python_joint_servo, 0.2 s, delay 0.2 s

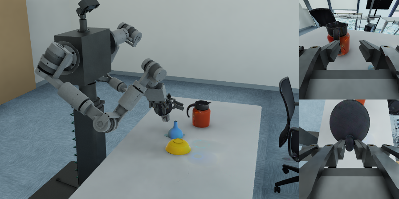R joints 149 -72 -95 -89 68 116 -39, 431 -128 319, 0 56 -83, 100 6 4, 22. L joints 110 115 -70 -99 89 49 -81, 412 385 152, 89 28 -37, 31 -95 1, 48. Camera 928 -1684 976, -32 88 -34, 94 34 0
right.servo_j([2.595, -1.252, -1.659, -1.545, 1.183, 2.028, -0.686])
right.gripper.move(0.022)
left.servo_j([1.913, 1.999, -1.229, -1.734, 1.550, 0.861, -1.415])
left.gripper.move(0.048)

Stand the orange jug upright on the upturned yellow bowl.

right.servo_j([2.588, -1.252, -1.659, -1.544, 1.182, 2.028, -0.695])
right.gripper.move(0.000)
left.servo_j([1.864, 1.919, -1.192, -1.623, 1.649, 1.059, -1.618])
